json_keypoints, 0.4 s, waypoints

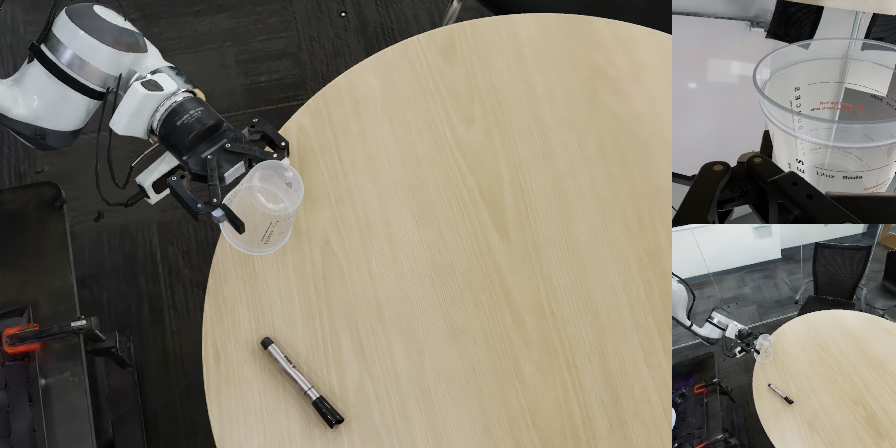R 434 193 119, 50 -87 7, 87 49 -11, 80. Camera 413 -234 1114, 9 36 -93, 97 -23 0
{"arm": {"points": [374.7, 297.0, 110.9, 390.8, 168.7, 124.2, 477.6, 217.5, 113.4]}}

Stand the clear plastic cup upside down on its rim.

{"arm": {"points": [386.9, 296.1, 82.5, 403.5, 168.0, 96.1, 489.5, 217.5, 95.6]}}
